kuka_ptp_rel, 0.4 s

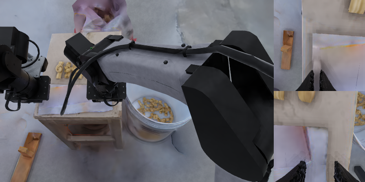R joints 40 115 80 -46 8 44, 322 13 23, 20 -2 -98, -8 -100 0, 36. L joints -3 101 59 -36 0 2, 342 214 18, 20 -1 -98, -8 -100 -1, 8. Camera 54 0 553, 46 -12 -88, -13 -99 7

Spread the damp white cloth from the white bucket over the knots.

R: PTP_REL {A1 0.02, A2 0.21, A3 -0.17, A4 0.39, A5 0.00, A6 0.02}
R: GRIP(36.0)
L: GRIP(0.0)
